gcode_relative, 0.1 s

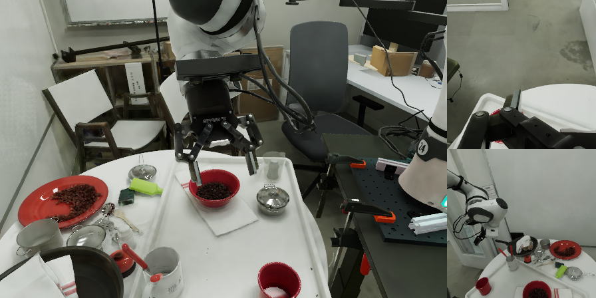R 465 210 356, -30 68 -67, 92 39 -1, 83. Camera 434 572 638, 9 -85 -52, -99 -10 0

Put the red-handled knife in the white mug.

G91 G1 X-2.0 Y1.3 Z0.8 A-0.5 B-0.1 C0.1 S83.1
